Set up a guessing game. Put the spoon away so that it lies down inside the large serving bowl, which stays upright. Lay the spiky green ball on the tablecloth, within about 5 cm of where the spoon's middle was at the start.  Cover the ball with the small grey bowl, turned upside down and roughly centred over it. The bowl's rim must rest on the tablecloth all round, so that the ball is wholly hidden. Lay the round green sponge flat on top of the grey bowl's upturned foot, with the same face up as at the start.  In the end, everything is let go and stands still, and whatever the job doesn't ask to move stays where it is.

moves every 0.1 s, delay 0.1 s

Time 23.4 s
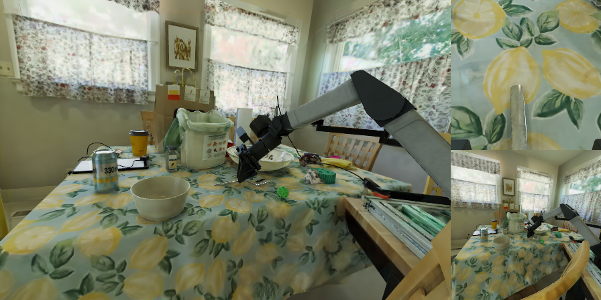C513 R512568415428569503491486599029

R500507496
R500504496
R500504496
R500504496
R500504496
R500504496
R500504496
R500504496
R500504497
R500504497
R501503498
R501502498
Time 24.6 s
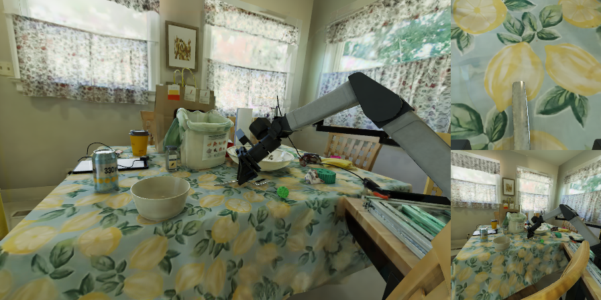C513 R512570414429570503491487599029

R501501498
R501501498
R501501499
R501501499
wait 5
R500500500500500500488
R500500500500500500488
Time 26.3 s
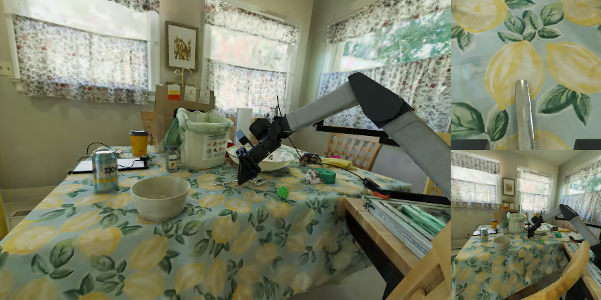C513 R513570414429570502492488599018

R500500500501500500483
R500500500501500500491
R501500500501500500491
R502500500500500499491
R502496500
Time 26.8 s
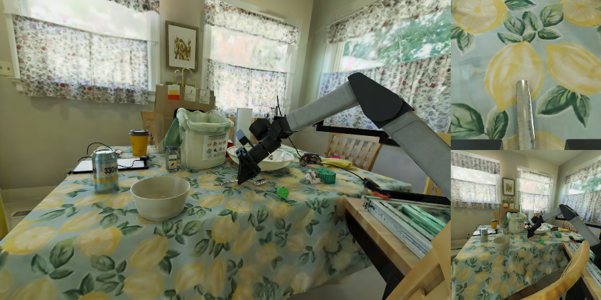C513 R512570414428570503492488599009

R502493500
R501493500
R501493500
R501493501
R501493501
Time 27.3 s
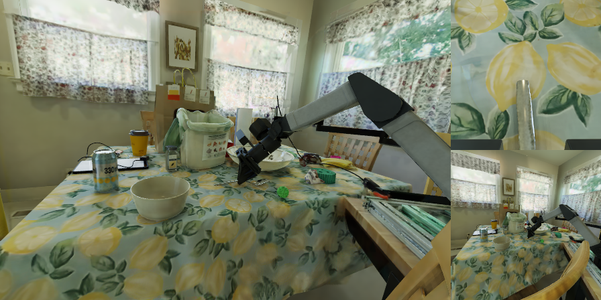C513 R512570414429570502491488599009

R501493501
R501493501
R500493502
R499493503
R499493504
R498493504
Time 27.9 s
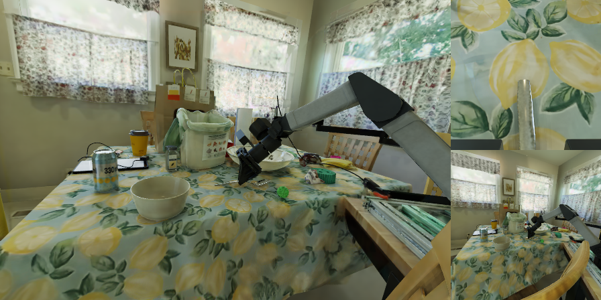C513 R513570413430571501491490599009

R498493504
R498493504
R498493504
R498494504
R498494503
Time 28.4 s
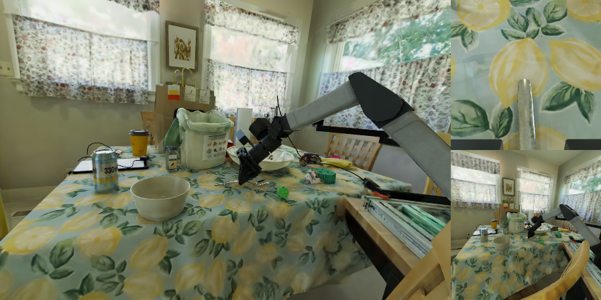C513 R513570413430571501492490599009

R497494502
R497494502
R497494502
R498495501
R498496500
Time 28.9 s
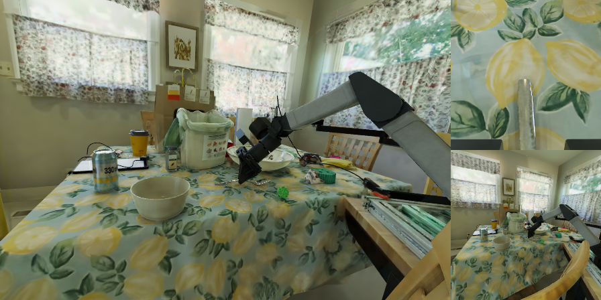C513 R513569414430571502492489599009

R498497499
R499497500
R499497500
R499497499
R498497499
R499495502502500501491
R499493505504501500491
R500487513509504498491
R501483520514506496491
R503475529520510493491
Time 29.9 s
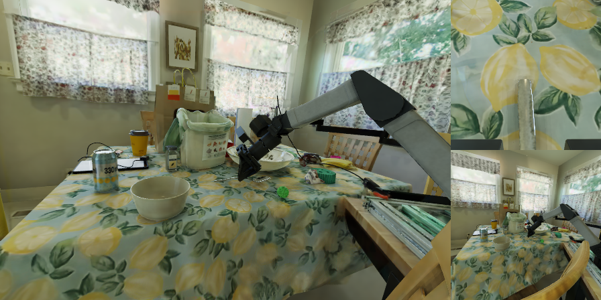C513 R513565418430571510494480598009

R505468536524512490491
R513457543529516487491
R521450548532519484491
R534449552534521481491
R542450555535522479491
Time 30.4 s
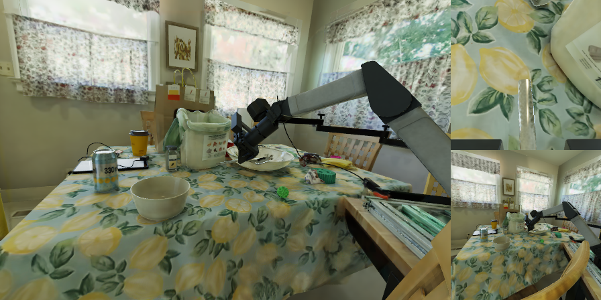C513 R514549432442569543504449586009

R547460557534524478491
R548467559533525478491
R549477556531528478491
R551490554528531478491
R555513548523535478491
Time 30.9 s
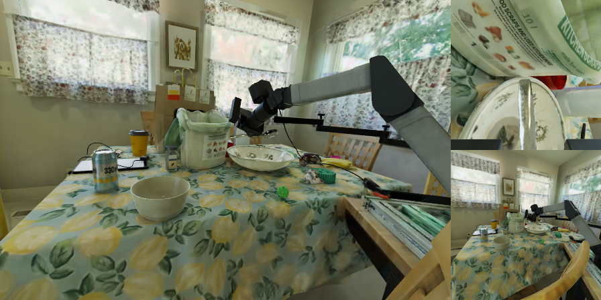C513 R525525453469544585514414549009

R558531542518537478491
R558542534514537481491
R555542529513537485491
R547546527509530490491
R540552527506524495491
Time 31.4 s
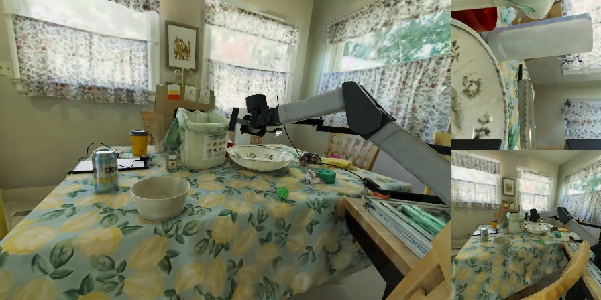C513 R542528469513517598519403515009

R527560529501512499491
R516566533498503502491
R503567533494493505491
R492567532491485508491
R485564527489481510491
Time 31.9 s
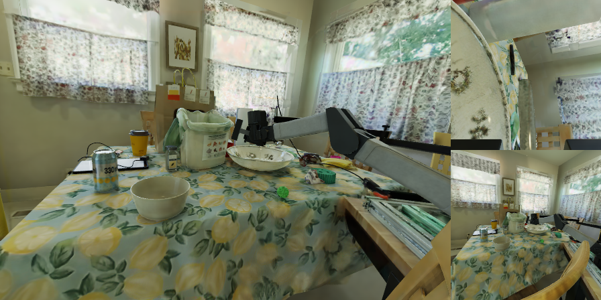C513 R546539480513517598524404513009

R481563524488479511491
R479562518487479510491
R480564514486480509491
R483563509486482508491
R485561506487485507491
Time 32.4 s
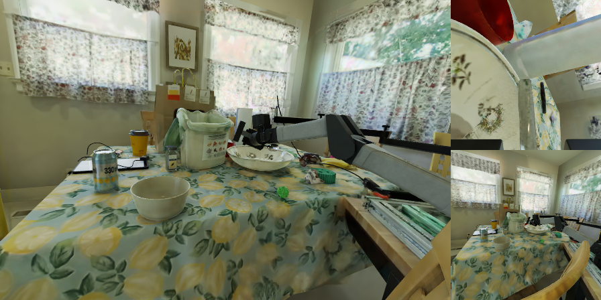C513 R538547486482526595532410530009

R488558504487487506491
R490558502487488505491
R494555501488491504491
R497552500489493503491
R501550500490497501491
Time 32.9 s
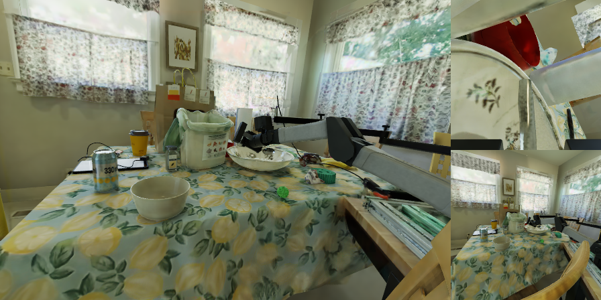C513 R533551487468530590534415540009

R504548500491499500491
R506546500492500499491
R507546500493501499491
R508546501493501498516
R509546501493502498516
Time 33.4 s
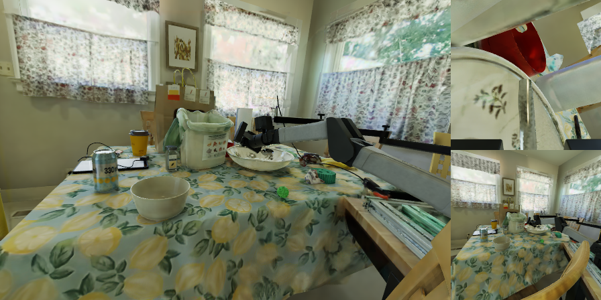C513 R532552487465531589534416543010

R508544500493502498515
R506534499494501498500
R502516499497501499500
hold
R498495500
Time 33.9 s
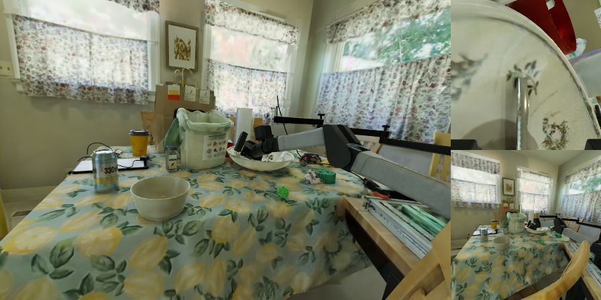C513 R534564487468538587533418548025

R498495500
R498497499
R498498499
R498498499
R498498499
R498498499
R498498499
R499498500
R500498500
R500498500
R500498500
R500498500
R500498500
R500498500
R501498500
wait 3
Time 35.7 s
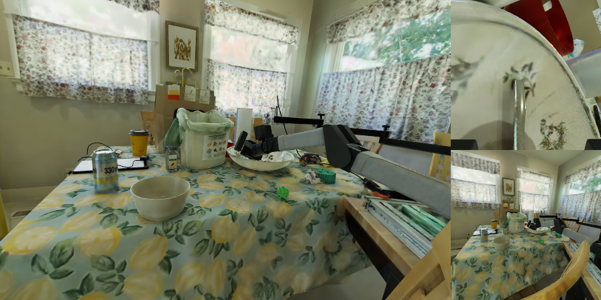C513 R534563487468537587533418547025

hold
R502499500500501499500
R504498500501503498500
R508496500503506497500
R512494501504509496500
R515493499504512494500
R515488499505513494500
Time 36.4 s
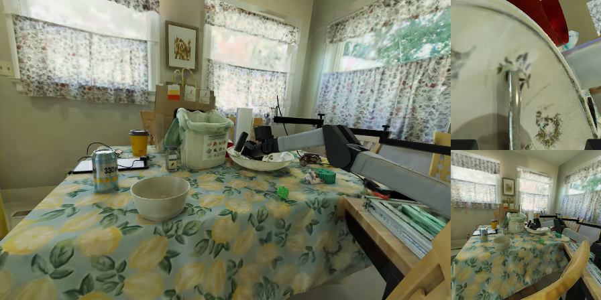C513 R538563488476535590535416542025

R514486497506513494500
R513485497506513494500
R515486496506513493500
R516486495506513493500
R516485494506513493500
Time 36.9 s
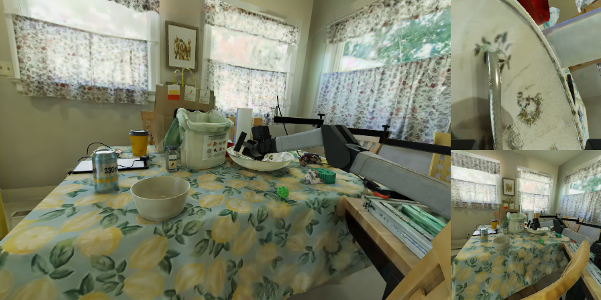C513 R543559487492529595535411530025

R517487492504514492500
R516483490505514493505
R515479490505514493505
R514478487505514493505
R514475485505515493500
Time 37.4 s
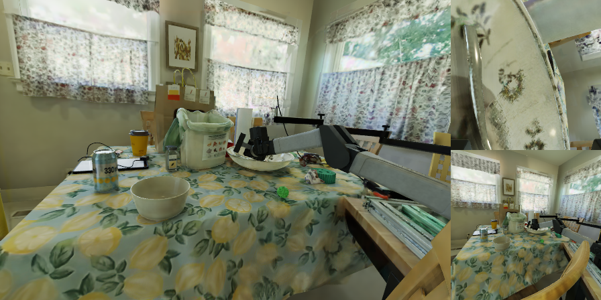C513 R548557483512524596531407519029

R514469480506516491505
R514462476507517490505
R509448469505514488508
R505438464504512486507
R492430466501500487509
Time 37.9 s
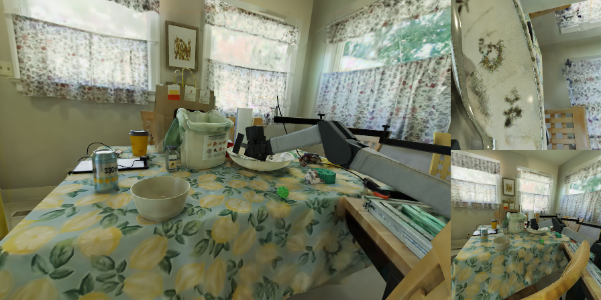C513 R551549474529517594521403511039

R481428470498490488506
R471440475494479491508
R463454480491470493505
R457474480487464496507
R453489478484461498500
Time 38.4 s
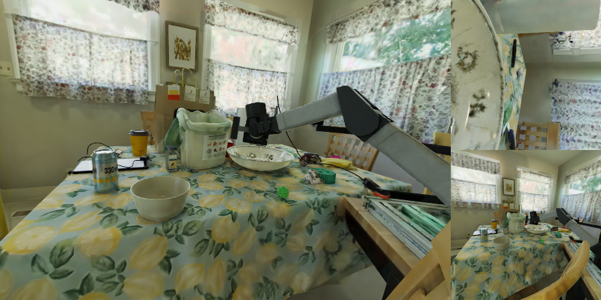C513 R542528463509523597506403522050

R452503470480461501507
R453510463477462504505
R460517453472466508508
R468521446469471511506
R483526441465479513500
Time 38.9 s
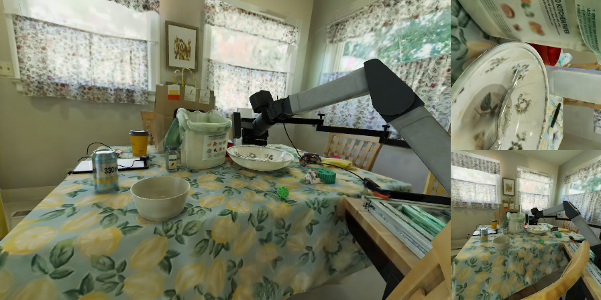C513 R531535448472555579489417555062

R494529437463485513500
R508530434461492511500
R518528432460497510500
R530522434461502509500
R538517437463505509500
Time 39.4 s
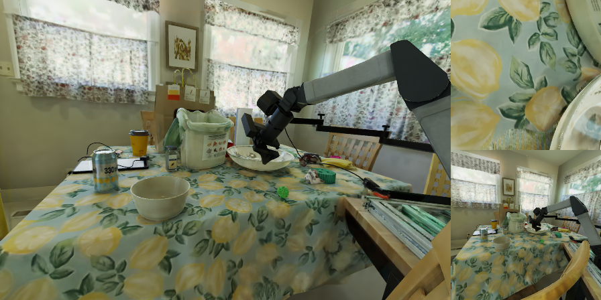C513 R537550420463585537485456588062

R540510437465507510500
R538506435466507510500
R526501446472506510500
R516498458479504509500
R505497476487503508500
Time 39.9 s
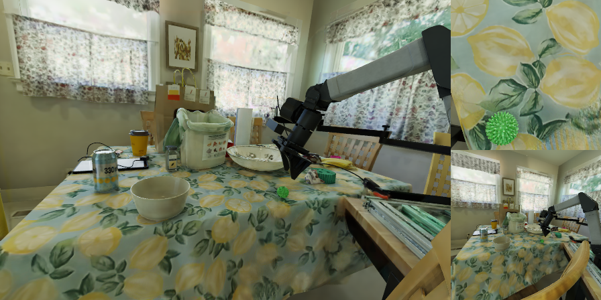C513 R554554398460592505495493600062

R502497486492502505500
R500496494496501504500
R501496496497501502500
R502497497497501502500
R502496498498502502500
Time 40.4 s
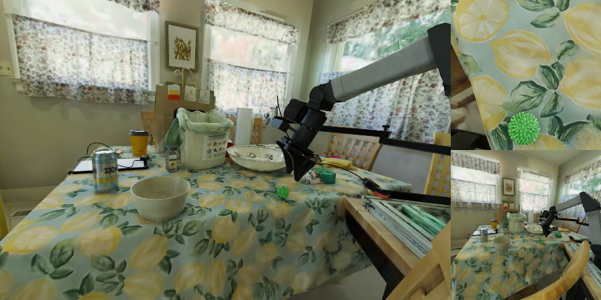C513 R554554394457590499496499600062

R501496499
R501497499
hold
hold
R501502499
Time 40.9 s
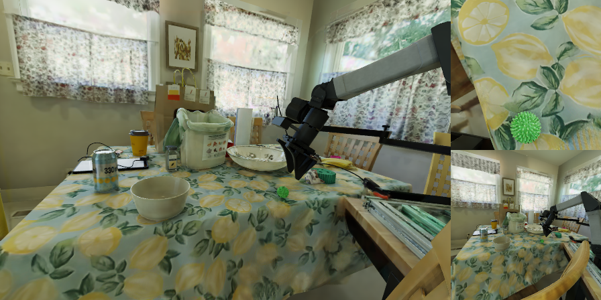C513 R554553394455589499497499600062

hold
hold
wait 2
R496503502501499500500
R493506502501499501500
R485513503503498503500
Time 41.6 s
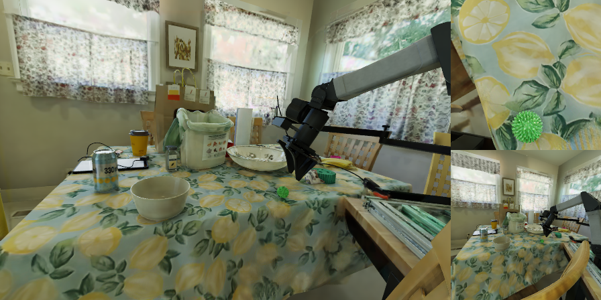C513 R554553395455589500497499600062

R479520502503498504500
R478526498501498504500
R477530494499497503500
R485533491496497500500
R492536490494498497500
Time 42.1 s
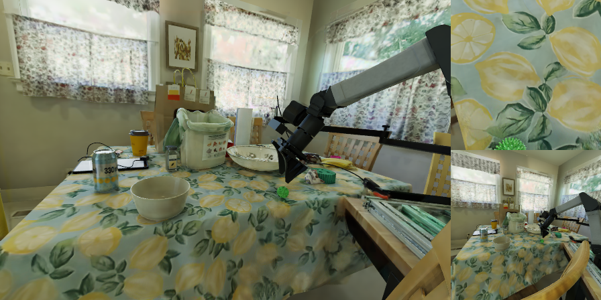C513 R547559397448585505497492600062

R497536490492499495500
R498535491493499495500
R498530492494498495500
R498526492495498496500
R497521494496498497500
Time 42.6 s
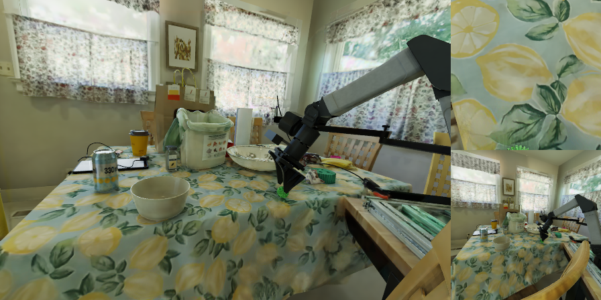C513 R547565396451587501497497600062

R497517494496498497500
R496516494497498498500
R496515495497498498500
R496515495497498498495
R496515495497498498495
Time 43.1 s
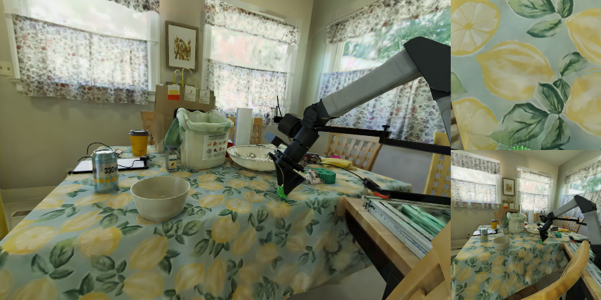C513 R547567395452588500496499600057

R496512496498498498490
R497505499499499499490
R498500501500500500490
R498498502501500501490
R498498502501500501495
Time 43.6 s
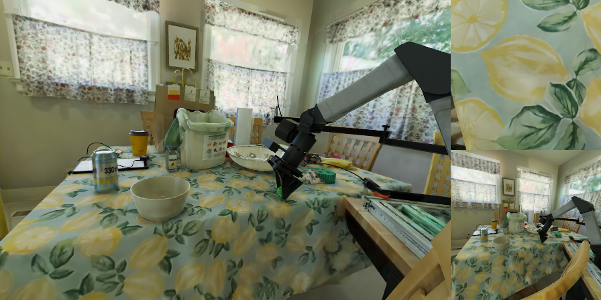C513 R547570394453588497495501600034

R499498502501500501490
R499498501500500500490
R499498501500500500490
R499498502501500500490
R499499502501500500495
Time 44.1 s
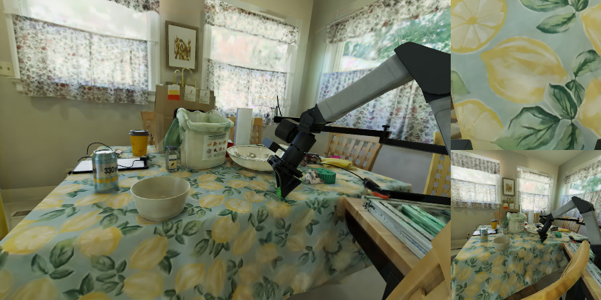C513 R546570394453588497495500600028

R500499502500500500495
R500499502500500500495
R499499502501500500505
R500500500
hold
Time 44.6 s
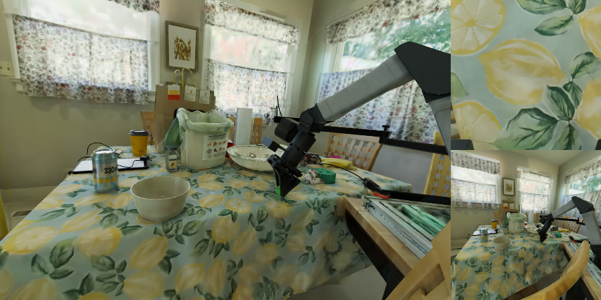C513 R546569395452588498496500600028

hold
R499495502501500501500
R497490504502501502500
R485479514505504505500
R474469524507507508500
R455470537507513511500
R444479543505517512500
R441496541499521511500
R443508536494524510500
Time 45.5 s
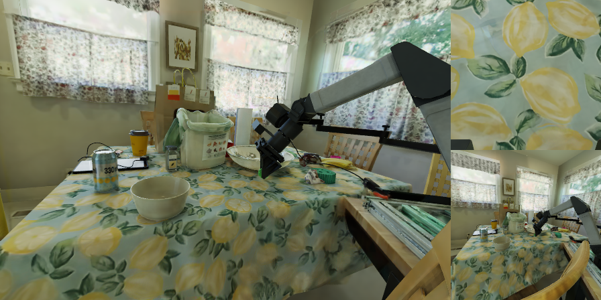C513 R527559410440578514509490599028

R456510527494522508500
R467507519494518507500
R484502510496512504500
R492498508498508503500
R498501504499505501500
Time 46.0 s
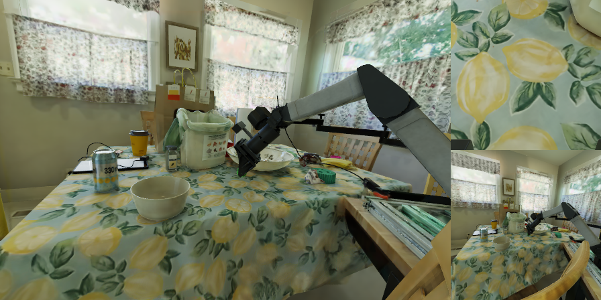C513 R513562417436574521528497596028

R499506503499504500500
R501514502498503498500
R502521500497502497500
R502521500497502497500
R502517500498502497500
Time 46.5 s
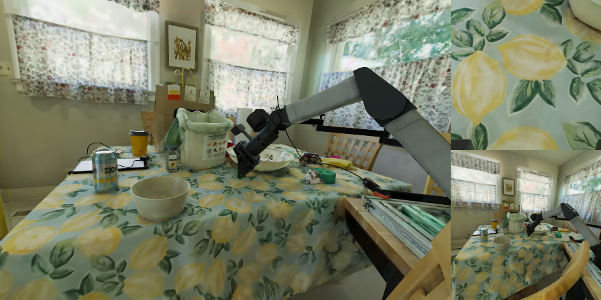C513 R514567416438576520529499596028

R501509501
R501504502
R500502502
R500502501
R500502501
R500502501
R500502501500501500536
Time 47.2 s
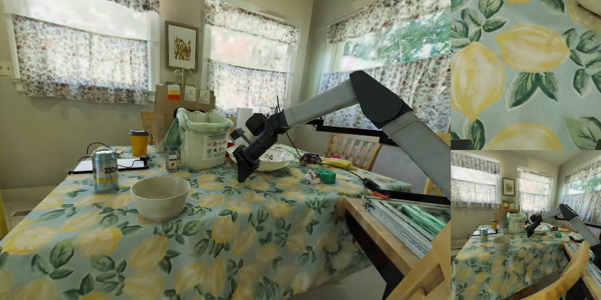C513 R514569416439577520530499595028

R500501501500500500536
R499501501500500500523
hold
hold
hold
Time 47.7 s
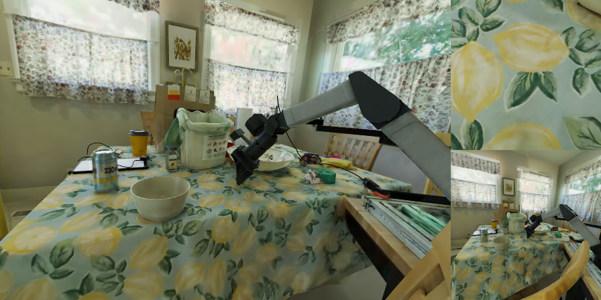C513 R514569417440577520530499595063

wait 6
R500494500501500501500
R499489501
R498476502503500504500
R497463503505500506500
R496448502507501507500
R494432501508501509500
R481431483502509509500
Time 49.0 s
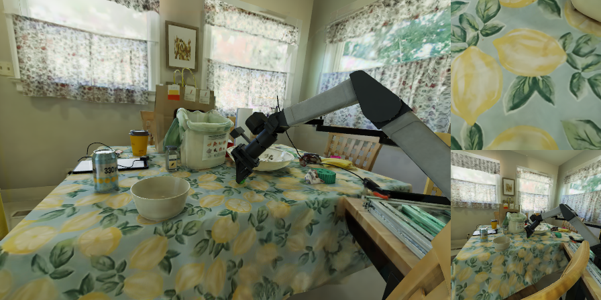C513 R513564417438575522531498595063

R469437466494516508500
R461454450486523507495
R460468443482527505495
R465475444480531504495
R467478450481534504500
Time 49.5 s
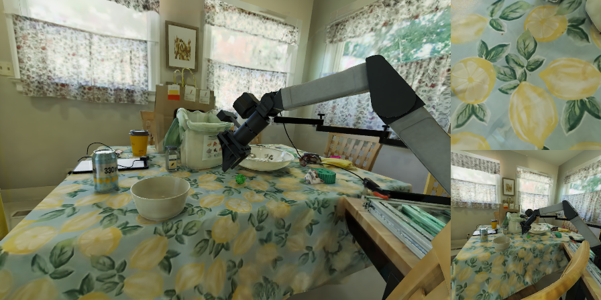C513 R498551397440577523550513586056

R470486451482536503500
R472495450482536502500
R474501449483536502500
R474501450484536502500
R481498463488531503500
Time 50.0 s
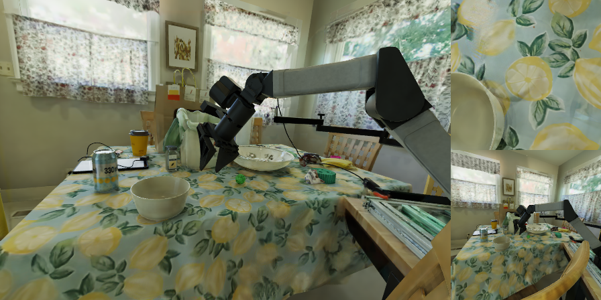C513 R484547370450582528579530553054

R485496476492526504500
R493496491495517503500
R499498503498512501500
R503501508499507500500
R504502506499504499500
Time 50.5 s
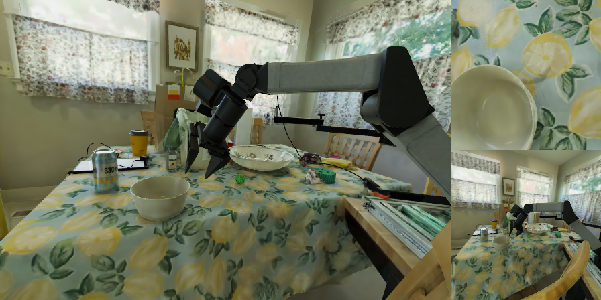C513 R480546364452582532586535538054

R504502505
R504502505
R503501505
R502500505
R502500504
